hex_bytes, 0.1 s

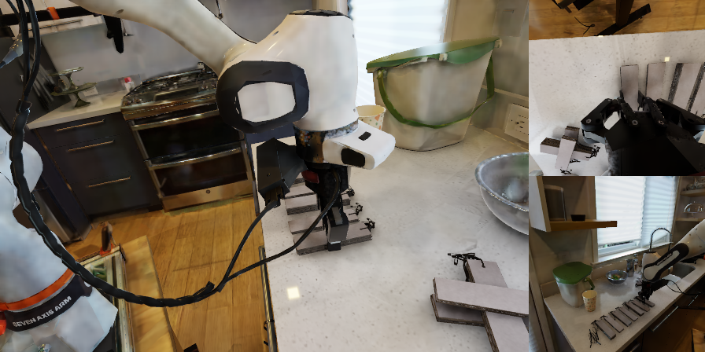R 59 356 379, 0 100 0, -2 0 100, 35. Camera 369, -8 49 87, 99 17 0

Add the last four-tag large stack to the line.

800800800800800800FFD
